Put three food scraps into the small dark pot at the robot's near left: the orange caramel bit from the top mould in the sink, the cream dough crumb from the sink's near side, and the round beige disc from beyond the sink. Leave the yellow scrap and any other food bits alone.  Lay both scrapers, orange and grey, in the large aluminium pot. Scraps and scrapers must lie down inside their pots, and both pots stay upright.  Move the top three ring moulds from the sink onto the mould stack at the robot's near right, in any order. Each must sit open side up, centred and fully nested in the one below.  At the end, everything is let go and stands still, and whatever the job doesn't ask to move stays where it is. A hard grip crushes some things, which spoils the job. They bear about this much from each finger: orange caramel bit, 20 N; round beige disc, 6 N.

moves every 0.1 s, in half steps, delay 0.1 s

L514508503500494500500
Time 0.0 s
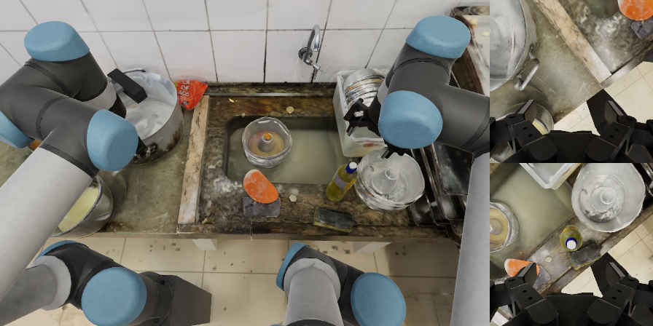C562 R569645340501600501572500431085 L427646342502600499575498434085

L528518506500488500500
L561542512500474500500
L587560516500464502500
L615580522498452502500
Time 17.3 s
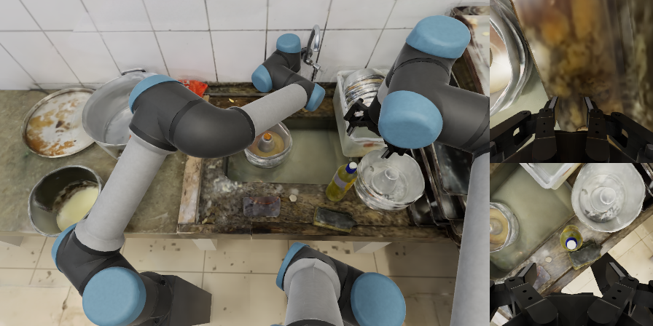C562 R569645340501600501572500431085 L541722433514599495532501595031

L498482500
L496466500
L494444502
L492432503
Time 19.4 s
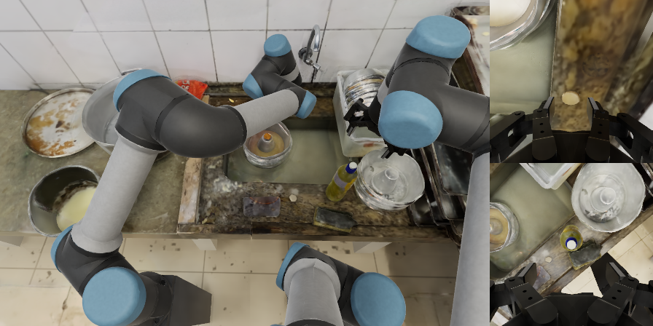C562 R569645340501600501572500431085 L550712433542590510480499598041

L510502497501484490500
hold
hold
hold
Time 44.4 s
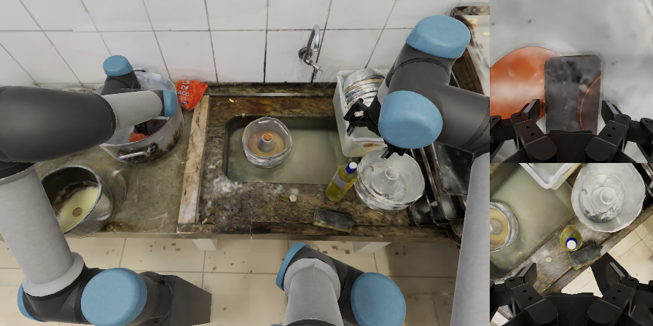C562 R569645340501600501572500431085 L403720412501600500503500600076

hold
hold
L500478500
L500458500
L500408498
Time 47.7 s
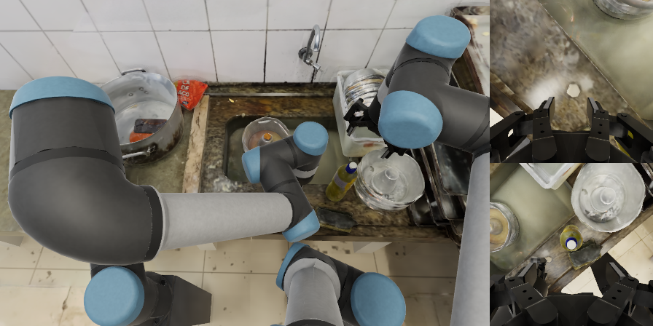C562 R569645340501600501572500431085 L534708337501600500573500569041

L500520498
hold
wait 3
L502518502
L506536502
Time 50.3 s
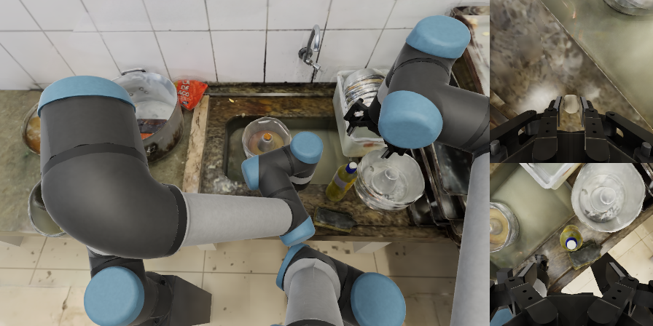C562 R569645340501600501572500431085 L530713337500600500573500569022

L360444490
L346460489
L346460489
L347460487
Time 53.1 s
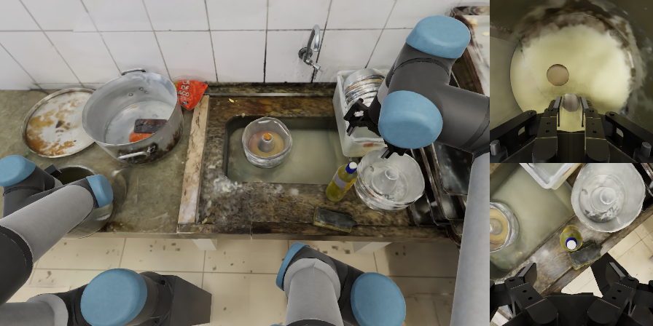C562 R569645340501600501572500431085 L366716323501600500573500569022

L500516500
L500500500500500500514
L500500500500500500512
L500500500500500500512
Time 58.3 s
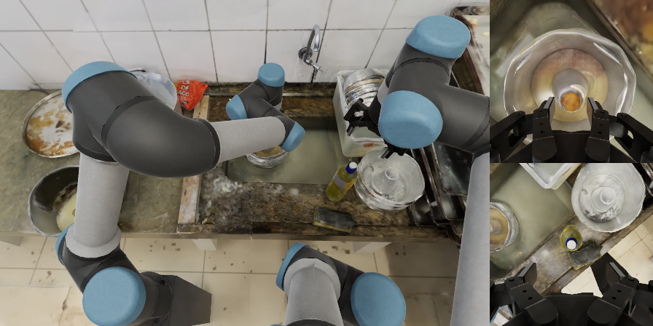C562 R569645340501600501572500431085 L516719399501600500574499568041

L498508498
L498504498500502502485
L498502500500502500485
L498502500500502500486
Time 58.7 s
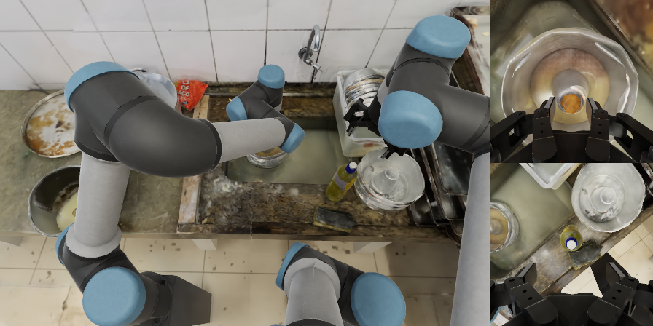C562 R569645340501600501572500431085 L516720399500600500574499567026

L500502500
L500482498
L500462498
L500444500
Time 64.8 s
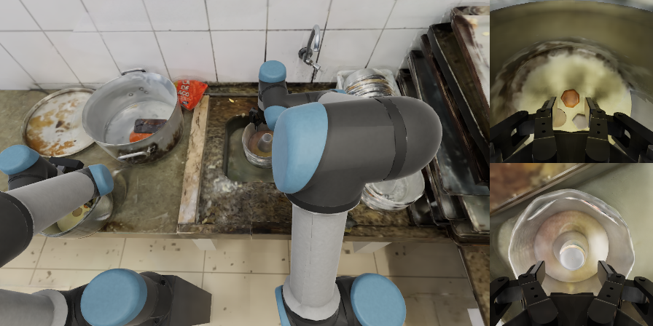C562 R515717399500600500589501455065 L363714332500600500599500483035

R498552498 L500388504
R500536498 L500384502
R500514500 L498382502
R500506498 L498382502
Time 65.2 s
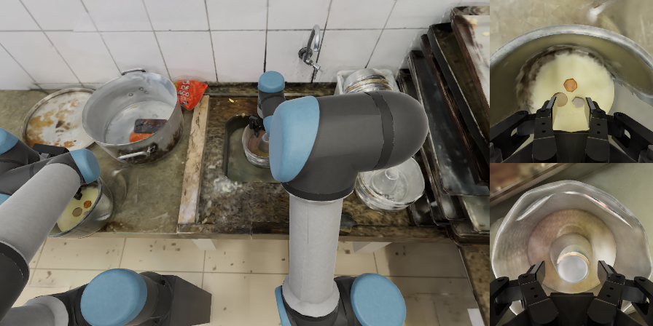C562 R515725398500600500589501455065 L363693332500600500599500483035

R500500500500498500470 L498384502
R500498500500498500470 L500388502
R500496502500500500473 L500412502
R500496502500500500487 L500434502
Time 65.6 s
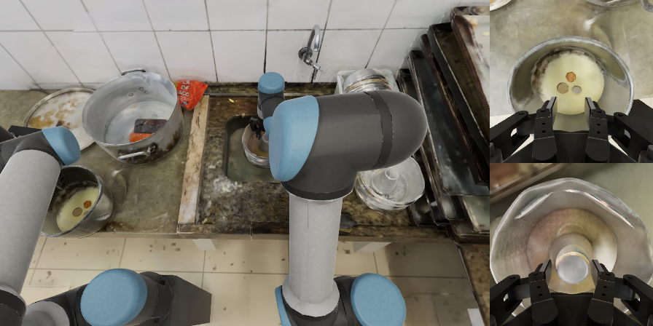C562 R515726398500600500589500455049 L363674332500600500599500483035

R500496502500500500486 L500468502
R500496502500500500486 L500484502
hold
hold
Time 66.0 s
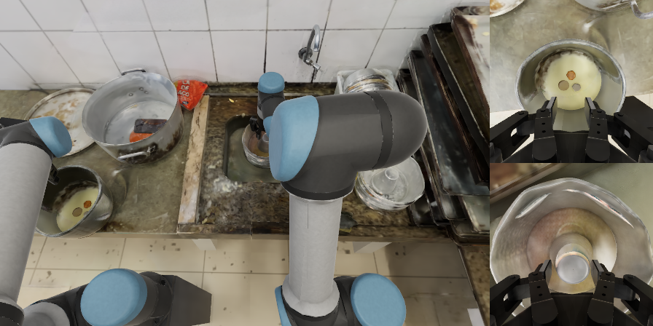C562 R515725398500600500589500455049 L363670332500600500599500483035

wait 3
R500478500
R500458500
R500410502
R500376502
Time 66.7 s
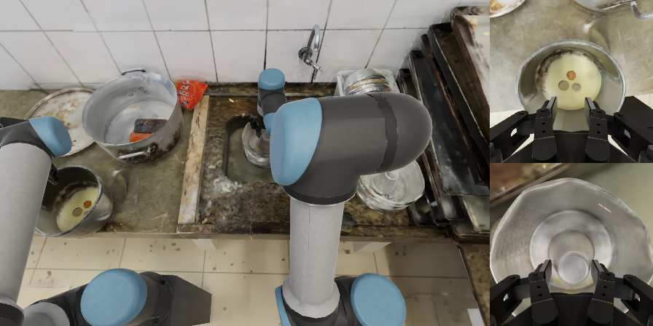C562 R515719398500600500589500455049 L363670332500600500599500483035

R504344500
R506338496
R521338489
R533340482
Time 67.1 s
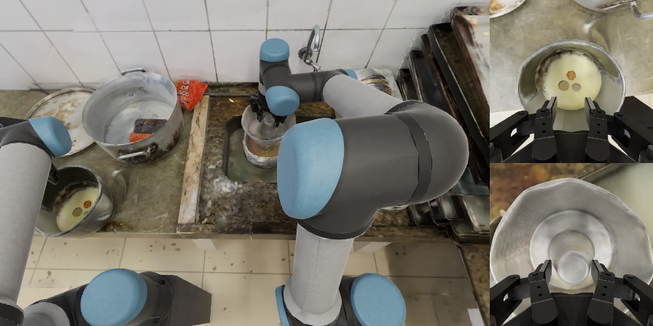C562 R516694398500600500589500455049 L363670332500600500599500483035

R563356466
R579366455
R605392439
R615410432
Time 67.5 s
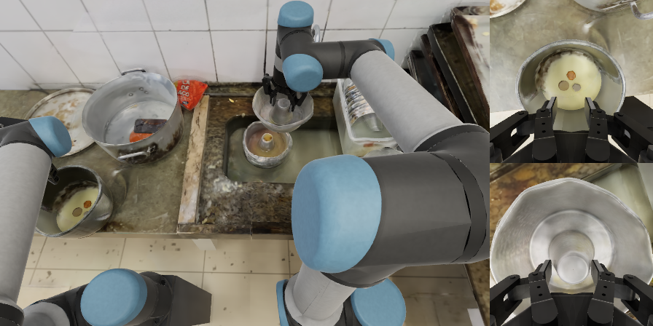C562 R527668391500600500589500455049 L363670332500600500599500483035

R630438423
R634452421
R638470416
R638474416
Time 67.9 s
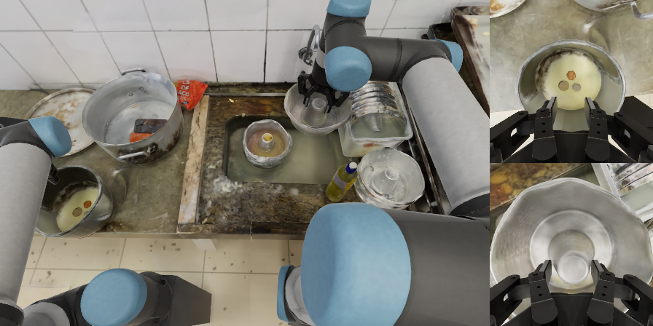C562 R553655376500600500589500455049 L363670332500600500599500483035

R638478414
R638476416
R638480416
R640484416
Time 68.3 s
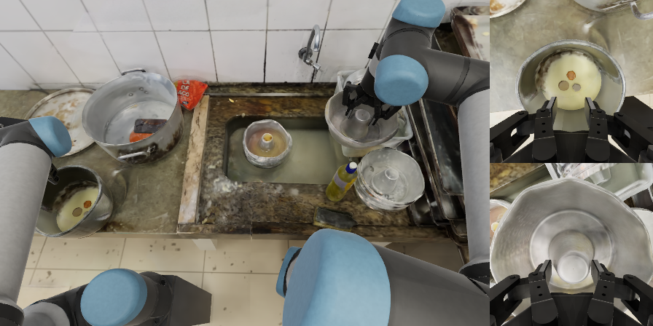C562 R578650361500600500589500455049 L363670332500600500599500483035

R636516417
R630544419
R599598437
R571630455
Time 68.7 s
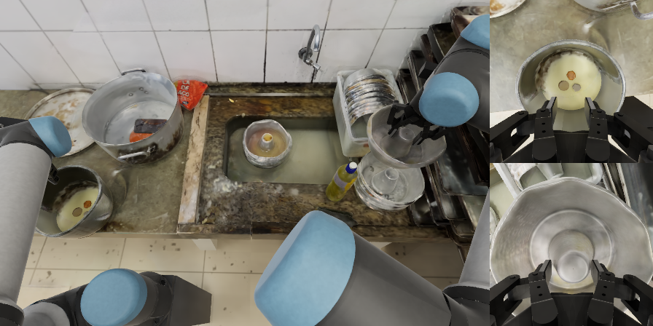C562 R602656347500600500589500455049 L363670332500600500599500483035

R534654478
R517654489
R502622496
R500592498
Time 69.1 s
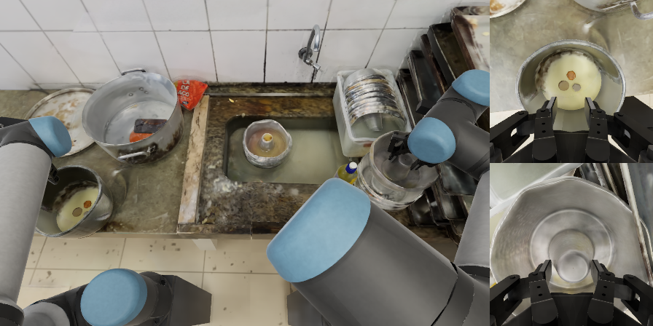C562 R606679344500600501589500455049 L363670332500600500599500483035

R498560498
R498554498
R498538498
R498528498
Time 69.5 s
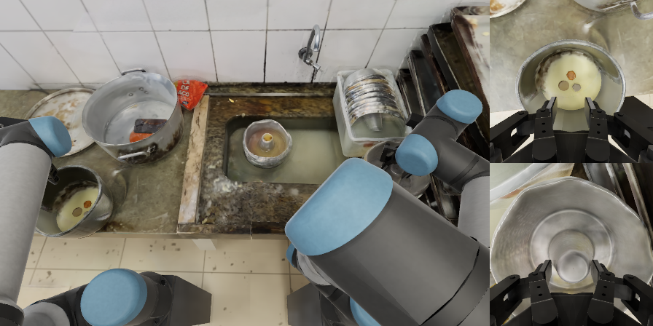C562 R606691344500600501589500455049 L363670332500600500599500483035

R498516498
R498510498
R498506498
R498506498
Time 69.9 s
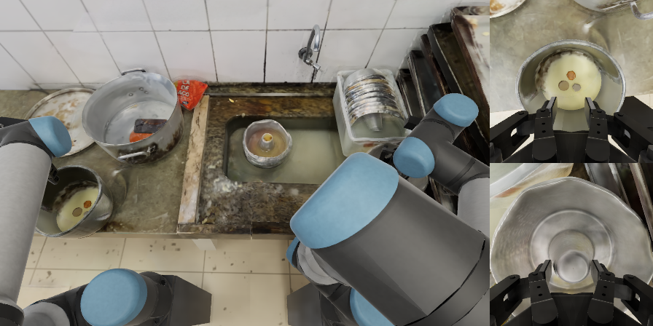C562 R606692344500600500589500455049 L363670332500600500599500483035

R500504498
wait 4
R500502500
R500504500
R500506500
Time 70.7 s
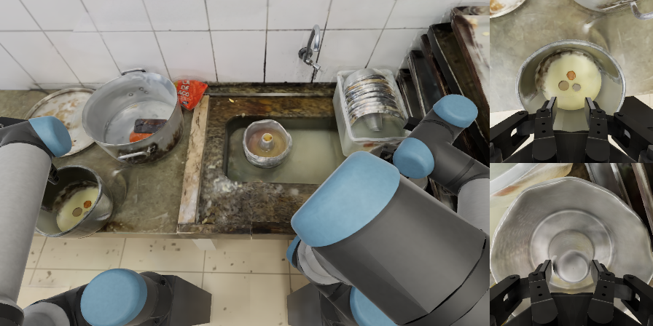C562 R606693344500600500589500455049 L363670332500600500599500483035

R500506500
R500506500
R500500500
R500500500
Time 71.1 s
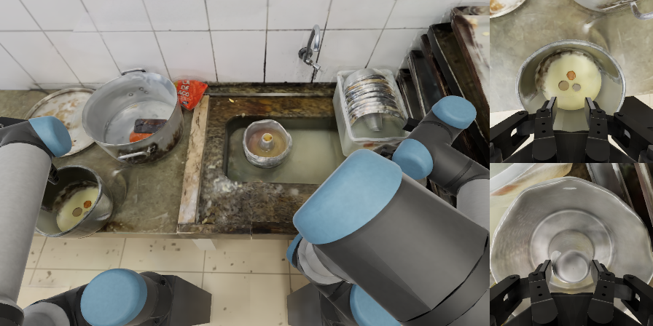C562 R606694344500600500589500455049 L363670332500600500599500483035

hold
hold
hold
hold
R500498500500500500516
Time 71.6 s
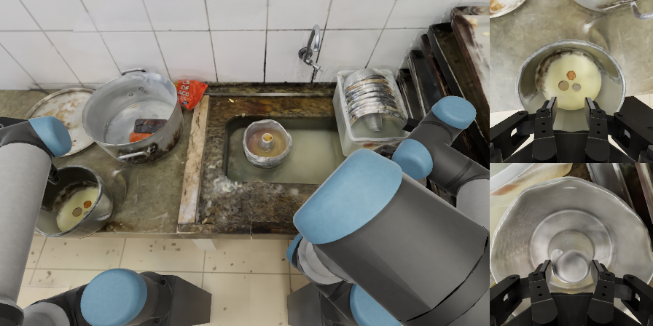C562 R606694344500600500589500455049 L363670332500600500599500483035

R500498500500500500516
R500476500500500500516
R502454500500500500507
R489414509
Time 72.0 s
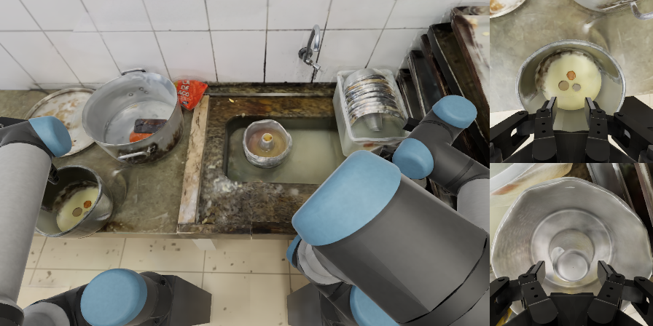C562 R606692344499600500589501455064 L363670332500600500599500483035

R477390516
R433416541
R399462561
R374516575
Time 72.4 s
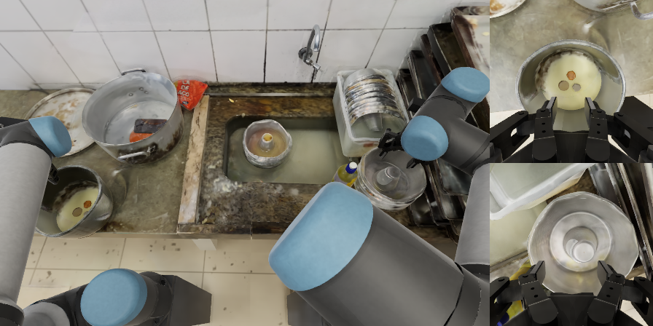C562 R596677350499600500589501455064 L363670332500600500599500483035

R376532575
R376546575
R374544575
R374546575
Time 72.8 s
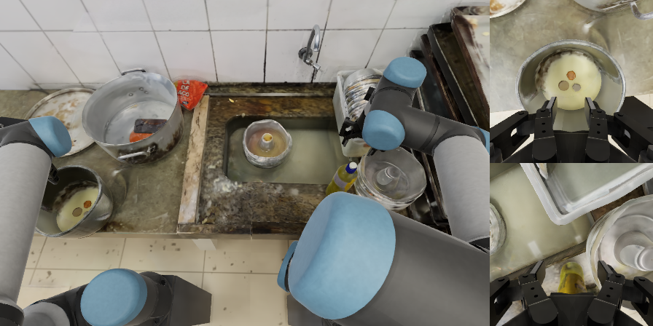C562 R574684363499600500589500455064 L363670332500600500599500483035

R376546575
R376546575
R376546577
R374546575
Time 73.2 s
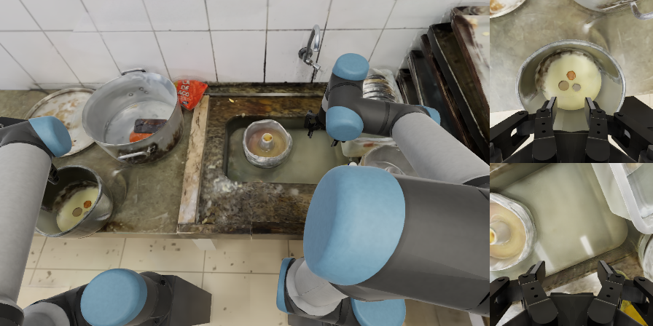C562 R551692377499600500589500455064 L363670332500600500599500483035

R374546575
R374546575
R374546575
R387560568
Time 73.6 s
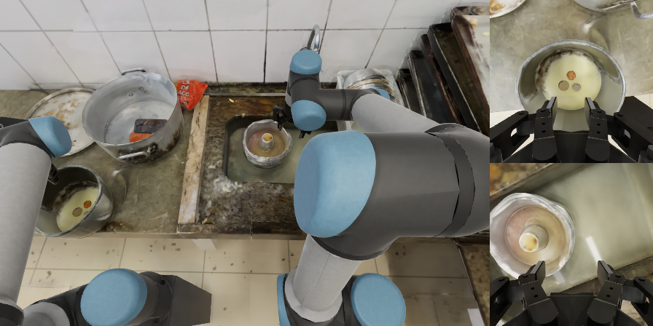C562 R531699389499600500589500455064 L363670332500600500599500483035

R399574561
R439578538
R469570518
R494540502
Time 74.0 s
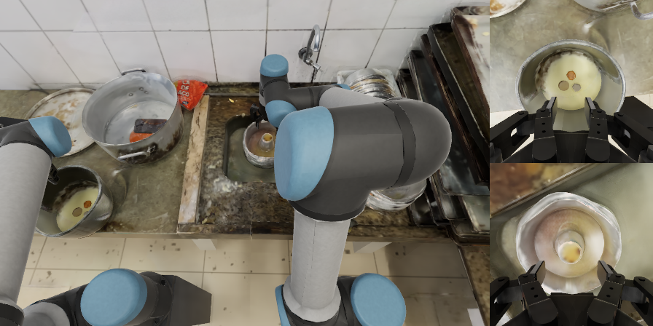C562 R516711398499600500589500455064 L363670332500600500599500483035

R496520500
R496504500
R498504500
R498502500
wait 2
R500524500
R500546500
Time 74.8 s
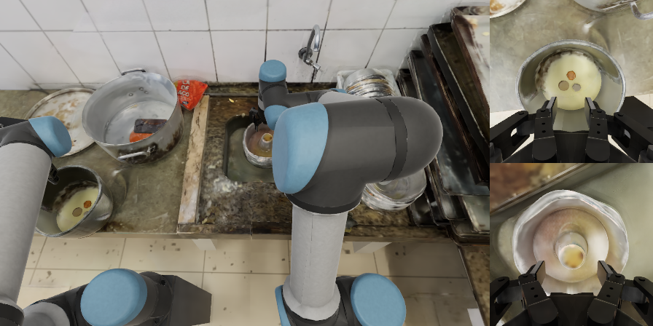C562 R515716399499600500589500455064 L363670332500600500599500483035

R502564500
R502568500
R502554500
R500538498
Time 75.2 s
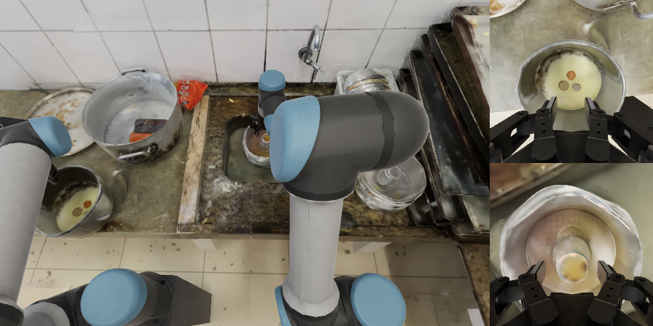C562 R515727399499600500589501455064 L363670332500600500599500483035

R500514498
R502508498
R502500498500500498471
R502500498500500498471
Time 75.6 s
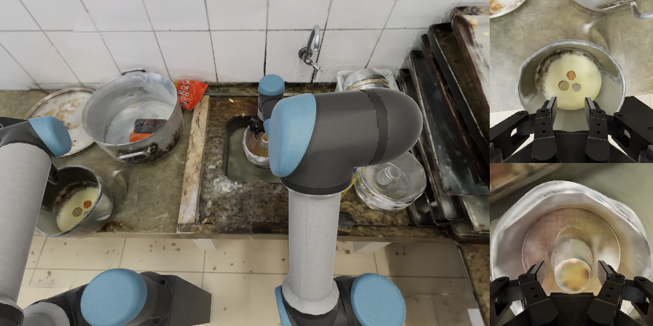C562 R515729399500600500589500455062 L363670332500600500599500483035

R500498498500500500473
R500498498500500500487
R500498498500500500487
R502498498500500500487
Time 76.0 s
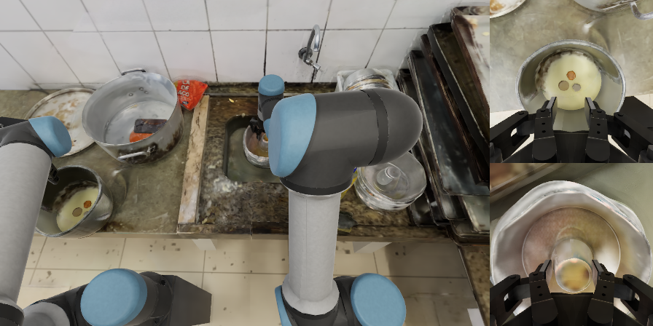C562 R515729399500600500589500455048 L363670332500600500599500483035

hold
hold
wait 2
R500480500
R500462500
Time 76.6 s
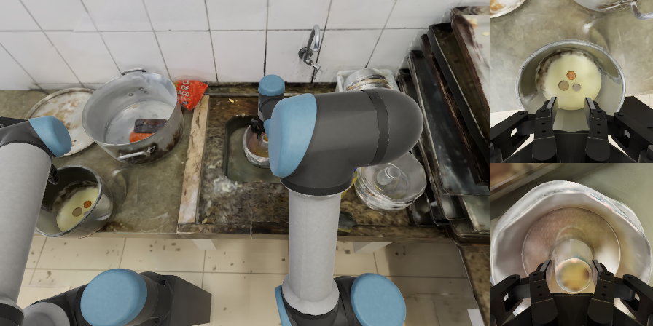C562 R516728399500600500589500455048 L363670332500600500599500483035

R500418502
R500386504
R502354504
R502346502
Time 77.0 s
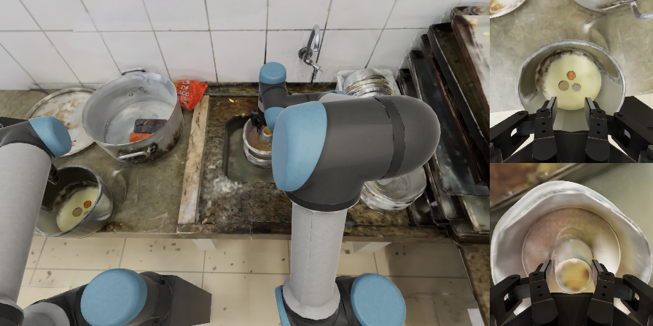C562 R516711398500600499589500455048 L363670332500600500599500483035

R512344497
R523344492
R546352479
R558358470
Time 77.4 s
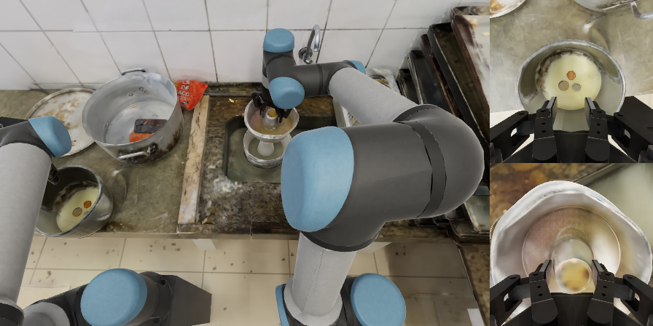C562 R518687396500600499589500455048 L363670332500600500599500483035

R581378456
R594388449
R611412438
R617428432
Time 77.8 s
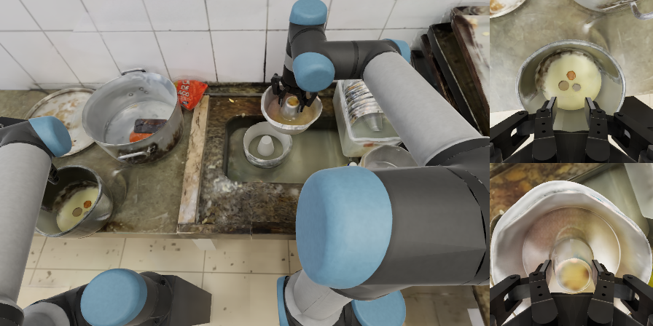C562 R536663386500600500589500455048 L363670332500600500599500483035

R624448427
R628456425
R630464423
R630466423
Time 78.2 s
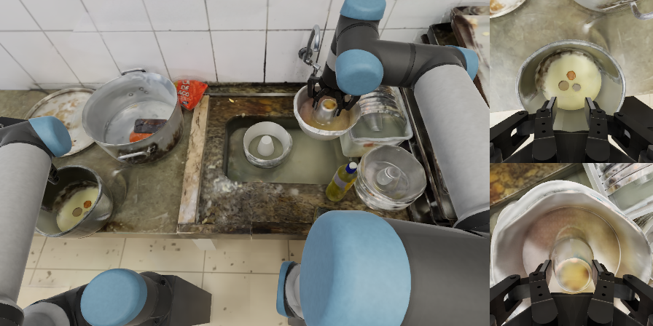C562 R559654373500600500589500455048 L363670332500600500599500483035

R628466423
R628464423
R628472423
R630478423
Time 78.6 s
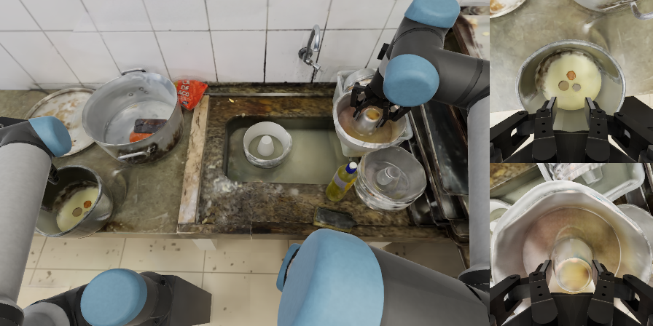C562 R582648359500600500589500455048 L363670332500600500599500483035

R624514425
R617546428
R586598448
R561624466
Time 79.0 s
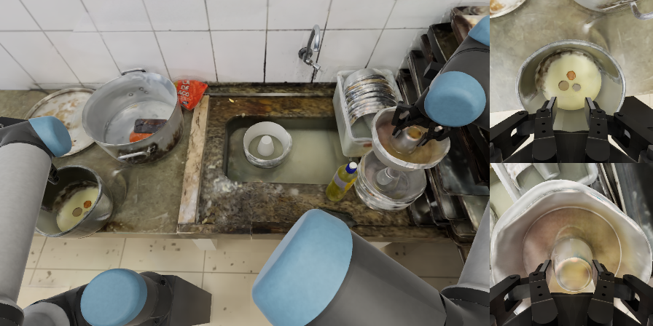C562 R601653347500600500589500455048 L363670332500600500599500483035

R525642486
R512640495
R502608500
R502578500
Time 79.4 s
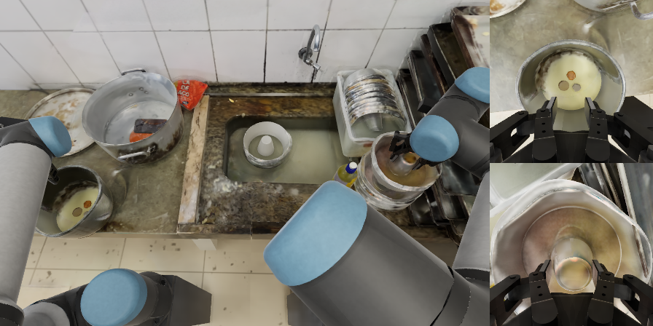C562 R606680344500600500589500455048 L363670332500600500599500483035

R500550500
R500548502
R500534502
R502526502
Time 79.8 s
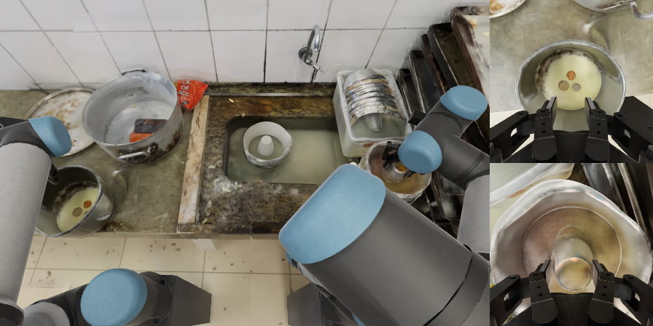C562 R606688344500600500589500455048 L363670332500600500599500483035

R500512500
R500508500
hold
hold
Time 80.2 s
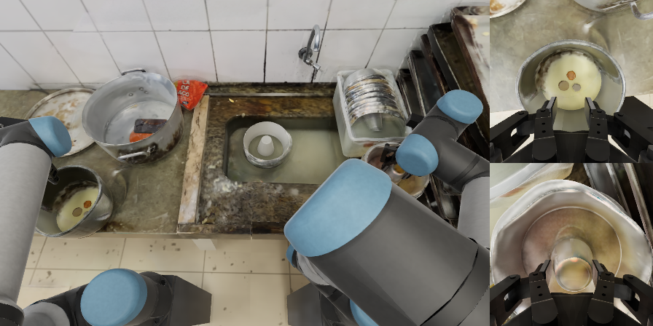C562 R606689344500600500589500455048 L363670332500600500599500483035

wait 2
R500504500
R500506500
R500506500
R500506500
R500504500
R500506500
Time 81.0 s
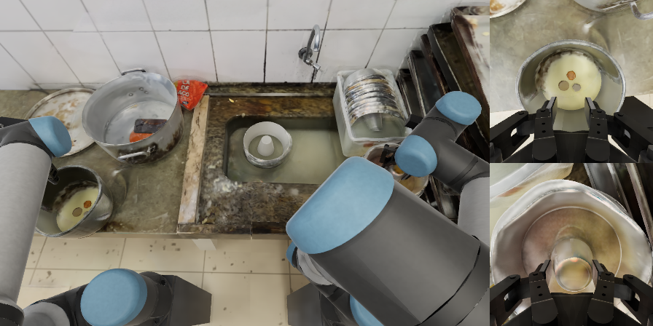C562 R606690344500600500589500455048 L363670332500600500599500483035

R500500500
hold
R498498500
hold
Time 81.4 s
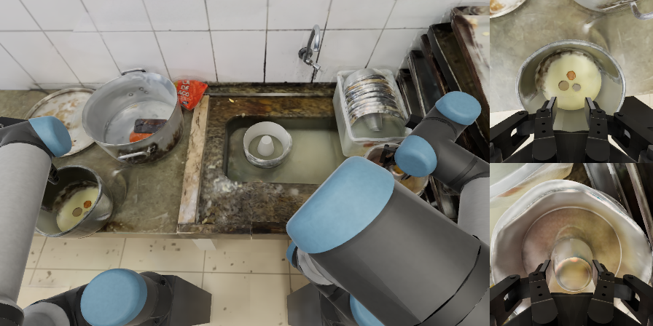C562 R606690344500600500589500455048 L363670332500600500599500483035

hold
R500498500500500500517
R500498500500500500517
R500476500500500500517
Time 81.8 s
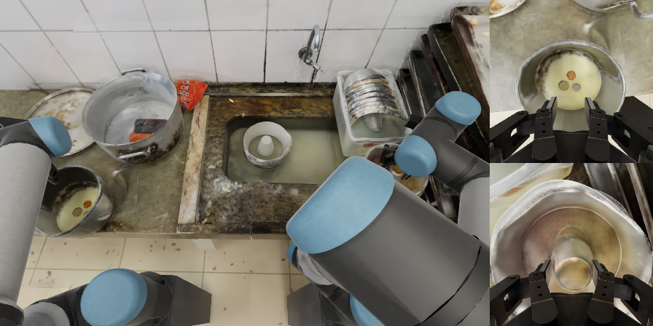C562 R606690344500600500589500455058 L363670332500600500599500483035

R500454500500500500507
R487412509
R475388518
R433420545
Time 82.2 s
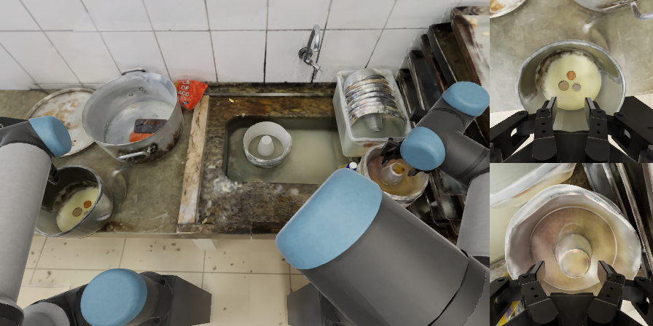C562 R605681345499600500589501455065 L363670332500600500599500483035

R399474563
R374528575
R376542575
R378552576
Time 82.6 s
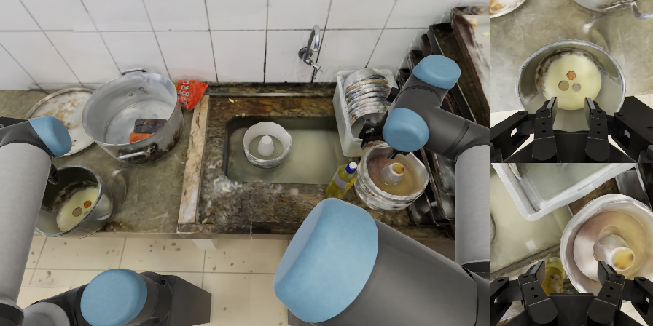C562 R584678357500600500589500455065 L363670332500600500599500483035

R378554576
R378554576
R378554578
R378554578
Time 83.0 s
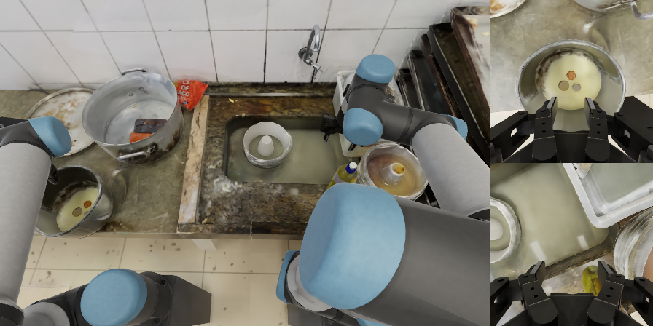C562 R562688370500600500589500455065 L363670332500600500599500483035

R378554578
R378554576
R378554578
R378554578
